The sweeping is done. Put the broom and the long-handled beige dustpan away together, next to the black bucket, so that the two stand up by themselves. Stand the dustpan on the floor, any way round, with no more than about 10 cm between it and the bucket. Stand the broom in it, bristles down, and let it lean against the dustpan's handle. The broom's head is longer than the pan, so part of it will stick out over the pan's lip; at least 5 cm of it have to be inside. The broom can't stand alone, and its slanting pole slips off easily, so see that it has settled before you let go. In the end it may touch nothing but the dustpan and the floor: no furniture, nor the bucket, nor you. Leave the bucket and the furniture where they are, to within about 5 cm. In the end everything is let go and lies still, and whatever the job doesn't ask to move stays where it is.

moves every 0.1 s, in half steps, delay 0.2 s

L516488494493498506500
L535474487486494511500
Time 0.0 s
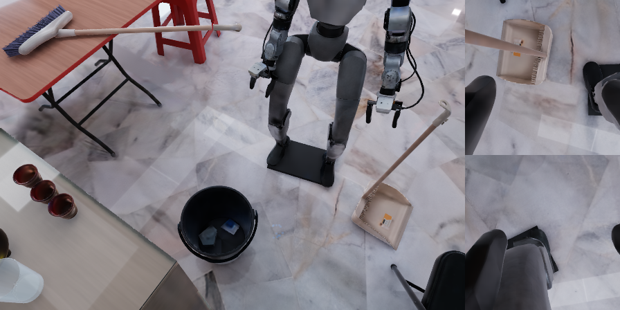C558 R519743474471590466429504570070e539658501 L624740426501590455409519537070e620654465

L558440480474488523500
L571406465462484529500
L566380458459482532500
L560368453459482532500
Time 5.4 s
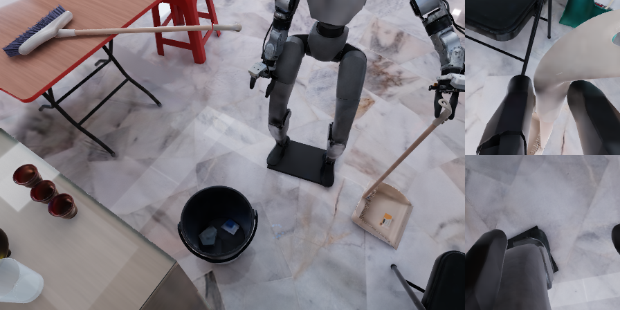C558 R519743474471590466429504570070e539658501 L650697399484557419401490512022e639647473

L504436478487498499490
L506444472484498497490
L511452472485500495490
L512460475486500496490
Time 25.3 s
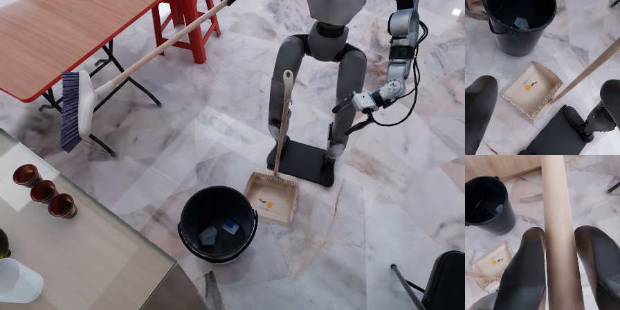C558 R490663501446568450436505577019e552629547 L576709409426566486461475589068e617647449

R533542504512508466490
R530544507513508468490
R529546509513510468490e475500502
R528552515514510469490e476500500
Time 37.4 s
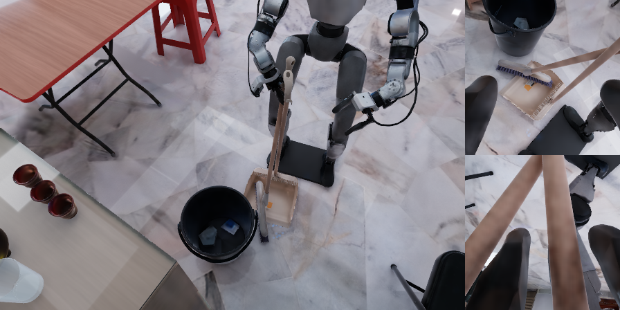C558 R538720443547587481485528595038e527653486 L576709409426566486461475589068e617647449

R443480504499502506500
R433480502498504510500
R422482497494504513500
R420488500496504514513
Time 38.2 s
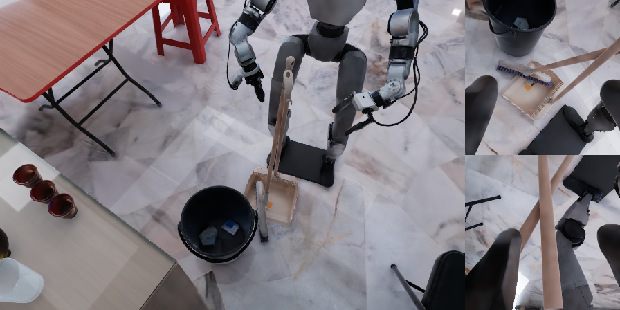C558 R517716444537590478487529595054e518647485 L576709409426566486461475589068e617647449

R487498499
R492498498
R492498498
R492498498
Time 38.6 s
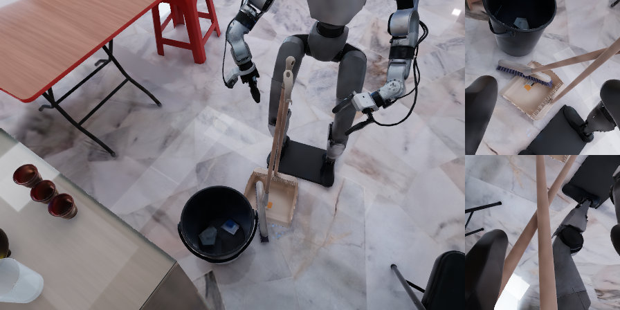C558 R514716444535591477487529595068e516646484 L576709409426566486461475589068e617647449

R492498498
R494498499
hold
hold
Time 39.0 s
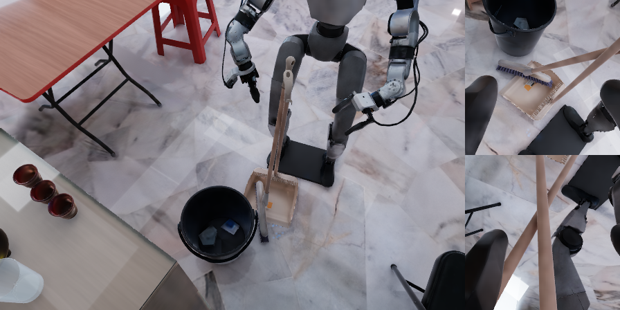C558 R513716444535591477487529595068e515645484 L576709409426566486461475589068e617647449

hold
hold
hold
hold
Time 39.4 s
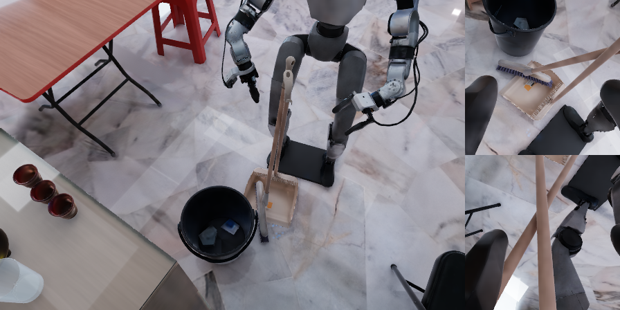C558 R513716444534591477486529595068e515645484 L576709409426566486461475589068e617647449

hold
hold
hold
hold
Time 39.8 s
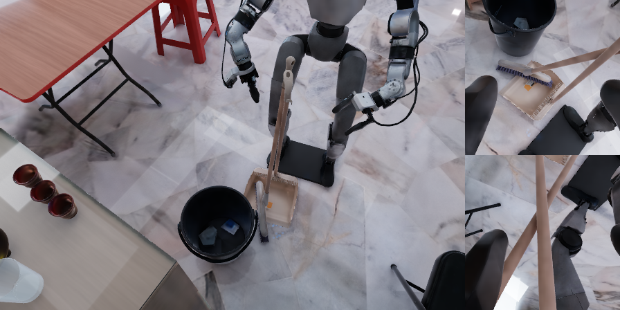C558 R513716444534591477486529595068e515645484 L576709409426566486461475589068e617647449

hold
hold
hold
hold
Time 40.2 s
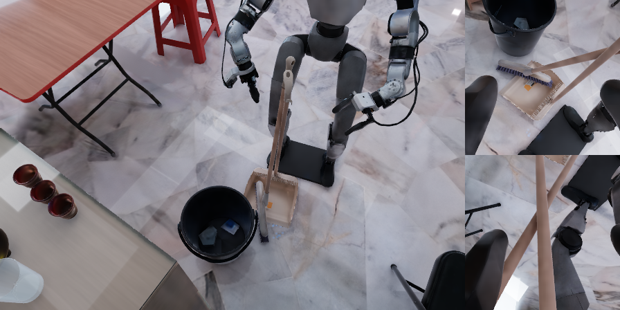C558 R513716444534591477486529595068e515645484 L576709409426566486461475589068e617647449

done
